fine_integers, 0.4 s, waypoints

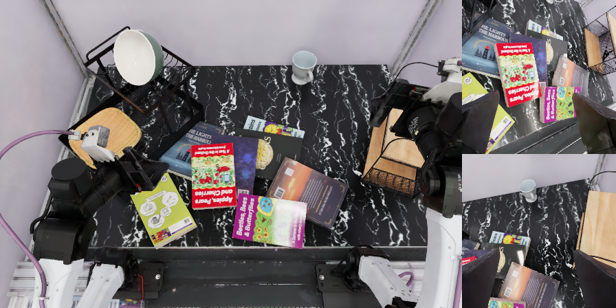R 258 -313 426, 96 -2 -27, -7 -98 -19, 86. L 193 207 292, 83 -47 -30, -25 -80 55, 86. Camera -172 10 975, 50 1 -86, 1 -100 -1
25843,-31255,42600,-24063,2637,-18344,8620,19276,20667,29206,21196,1072,13143,8620

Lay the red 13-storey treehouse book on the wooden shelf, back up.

27475,-27086,38555,-23128,2797,-16475,8620,19885,20183,29818,22648,-698,12312,7714
